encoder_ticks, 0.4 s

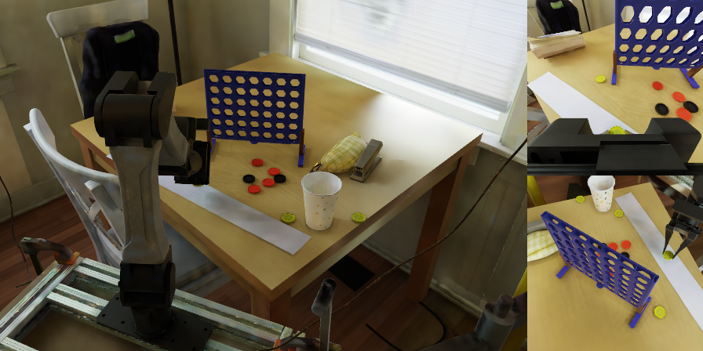R joints 18 103 41 27 1 0, 401 129 38, 78 24 -57, 30 -95 1, 27. Camera -405 -364 726, 75 30 -59, 37 -93 0
2256,3224,2512,2361,2058,2048,27

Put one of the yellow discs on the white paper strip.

2256,3264,2496,2417,2059,2049,12
